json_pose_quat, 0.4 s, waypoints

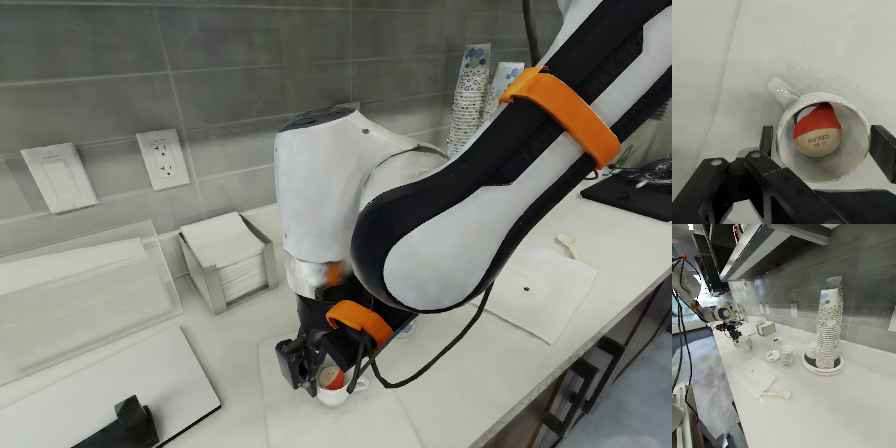R 467 365 49, 0 0 -100, 0 100 0, 70. Camera 231 544 447, 67 -56 -48, -66 -75 -3
{"arm": {"position": [0.467, 0.365, 0.049], "rotation": [0.000, 0.000, -1.000, 0.000], "gripper": 0.070}}

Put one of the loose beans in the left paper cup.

{"arm": {"position": [0.466, 0.361, 0.081], "rotation": [0.000, 0.006, -1.000, -0.001], "gripper": 0.078}}
